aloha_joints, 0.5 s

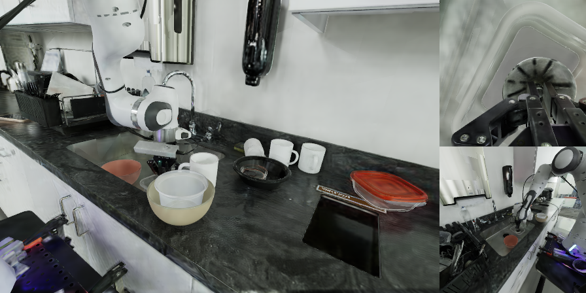R joints 3 30 4 -130 -5 159 -12, 515 65 60, -2 -1 -100, -38 93 0, 11. Camera 16 -461 490, 80 48 -36, 54 -84 8
[0.057, 0.523, 0.062, -2.265, -0.085, 2.767, -0.217, 0.13]

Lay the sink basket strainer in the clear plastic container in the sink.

[0.050, 0.613, 0.062, -2.214, -0.093, 2.822, -0.243, 0.00]
